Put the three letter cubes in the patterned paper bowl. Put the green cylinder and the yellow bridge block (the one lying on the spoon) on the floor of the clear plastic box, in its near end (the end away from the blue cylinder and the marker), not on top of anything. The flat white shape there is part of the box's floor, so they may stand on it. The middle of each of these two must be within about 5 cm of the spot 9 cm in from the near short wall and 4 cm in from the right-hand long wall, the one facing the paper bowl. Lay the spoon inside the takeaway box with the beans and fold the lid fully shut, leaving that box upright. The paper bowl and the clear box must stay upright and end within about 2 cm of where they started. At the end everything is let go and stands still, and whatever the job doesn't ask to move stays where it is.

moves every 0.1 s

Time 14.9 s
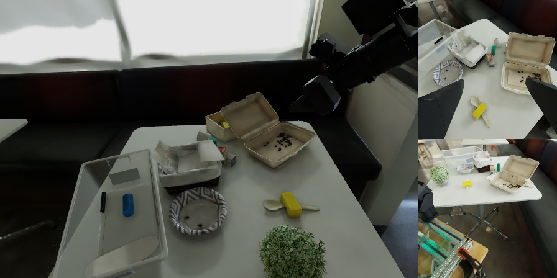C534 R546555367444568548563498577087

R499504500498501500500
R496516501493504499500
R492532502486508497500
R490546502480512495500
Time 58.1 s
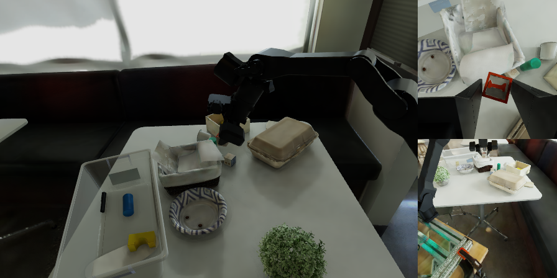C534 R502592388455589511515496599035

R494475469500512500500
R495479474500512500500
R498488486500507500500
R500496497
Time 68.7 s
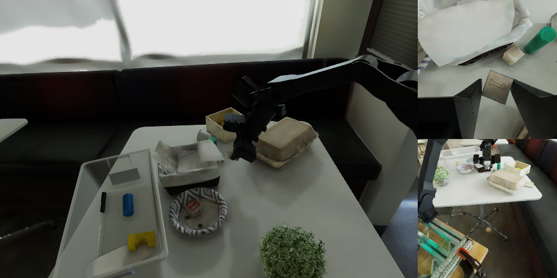C534 R511611394452587508516499599036

R506467456500494500500
R506471461499495500500
R504475466499495500500
R503487481500497500500
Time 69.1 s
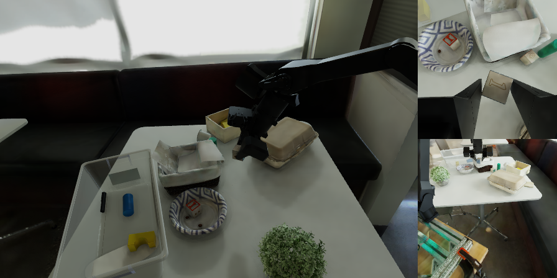C534 R514599379451587504508500600036

R501496494
hold
hold
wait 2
R484510488
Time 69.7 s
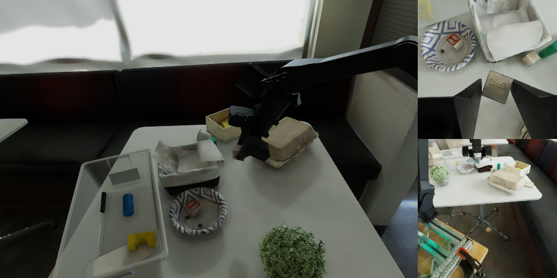C534 R513598377451587504507499600036

R451531458499498500500
R428547428499496500500
R441541432499497501500
R475519467
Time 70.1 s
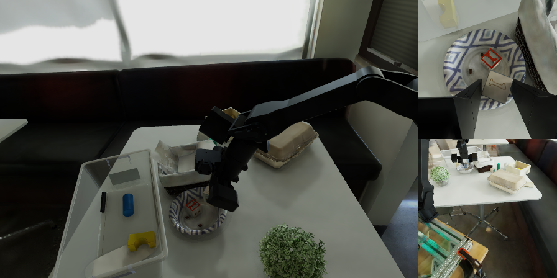C534 R493612354451587501503500600036

R496503496
R501499503
hold
hold
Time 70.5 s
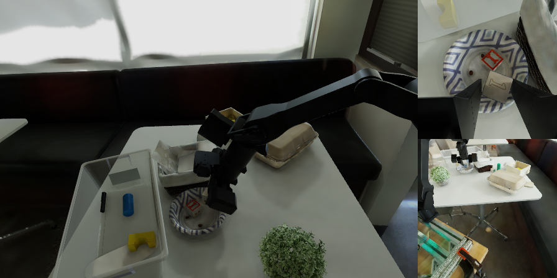C534 R492613353451587502504500600036

hold
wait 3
R499506499
R499512500
R500511500
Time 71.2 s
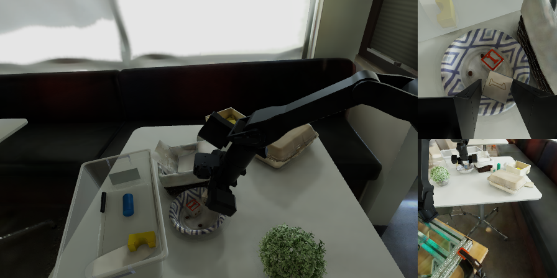C534 R491615354450587502504500600036

R500511500
R499512500
R499511499
R500507500
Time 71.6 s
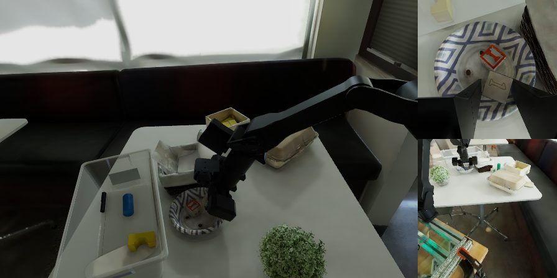C534 R491619354451587502504500600036

R500506500
R500506500
R500504500
R500503500500500499514
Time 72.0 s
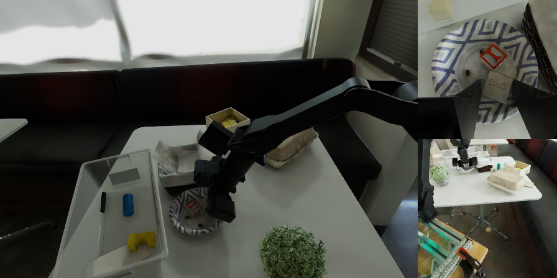C534 R491620354451587502504500600039

R500502500500500499510
hold
R501501500500500500495
hold
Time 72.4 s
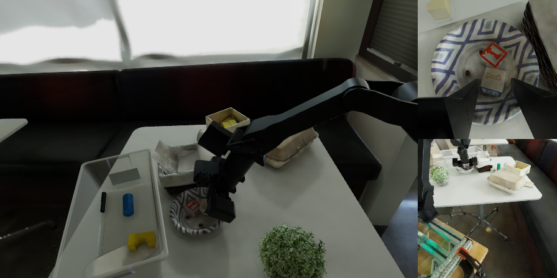C534 R491621354451587502504500600045

hold
hold
hold
R501494500
R501489499
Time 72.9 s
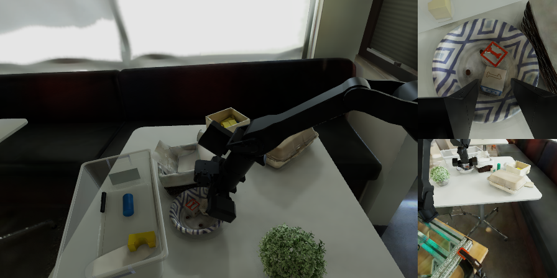C534 R491619354451587502504500600045

R503480507503496501506
R505476515505492501506
R508472526507490501500
R509469532507490501500
